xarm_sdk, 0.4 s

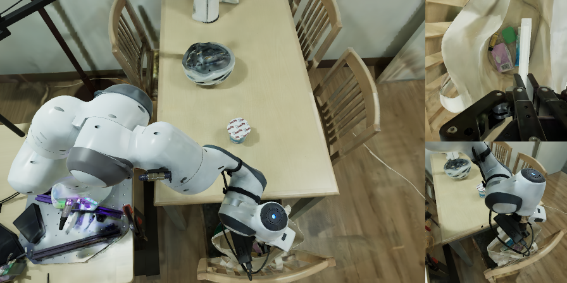R 577 -261 80, 2 1 -100, -14 99 0, 9. Camera 404 -384 1111, 6 45 -89, 99 -14 0
arm.set_servo_cartesian([577.0, -261.2, 79.8, 179.8, 1.0, -172.0])
arm.set_gripper_position(89)

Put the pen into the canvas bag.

arm.set_servo_cartesian([579.5, -264.8, 82.7, 180.0, -0.3, -171.5])
arm.set_gripper_position(0)
